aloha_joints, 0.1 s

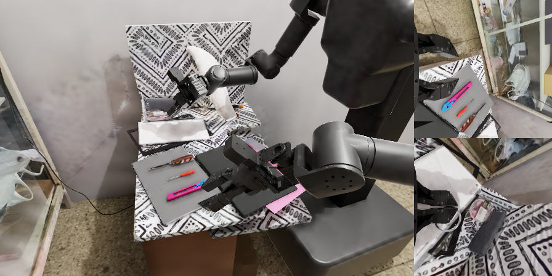R joints -22 -17 10 -80 -66 18 -74, 557 -390 124, 37 -52 -77, -85 -52 -6, 4. L joints -36 53 -39 -99 69 46 8, 578 193 202, 61 -37 -70, -43 -90 9, 50. Camera 715 617 708, -26 -77 -58, -95 32 0
[-0.625, 0.917, -0.687, -1.734, 1.204, 0.811, 0.139, 0.46, -0.379, -0.294, 0.179, -1.388, -1.158, 0.310, -1.297, 0.03]

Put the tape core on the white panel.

[-0.625, 0.917, -0.687, -1.734, 1.204, 0.811, 0.139, 0.46, -0.399, -0.299, 0.215, -1.390, -1.172, 0.379, -1.284, 0.00]
